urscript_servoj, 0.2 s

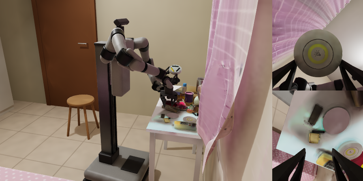R joints -59 47 -81 -110 -21 19 -63, 424 -96 109, 0 2 -100, 79 62 2, 55. L joints -4 51 -56 -113 122 -14 -94, 403 87 299, 38 -16 91, -72 56 40, 88. Torso joints 627. Base. Camera 729 -1481 728, -34 88 -34, 93 36 0
servoj([-1.0318, 0.8158, -1.4139, -1.9173, -0.3680, 0.3399, -1.1044]) # right
rq_move(100) # right
servoj([-0.0649, 0.8986, -0.9696, -1.9763, 2.1319, -0.2467, -1.6345]) # left
rq_move(7) # left
set_torso([0.627])
set_base([0.000, 0.000, 0.0000])

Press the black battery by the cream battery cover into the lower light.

servoj([-0.9639, 0.7538, -1.4238, -1.8483, -0.3913, 0.4275, -1.0809]) # right
rq_move(96) # right
rq_move(57) # left
set_base([0.000, 0.000, -0.0005])
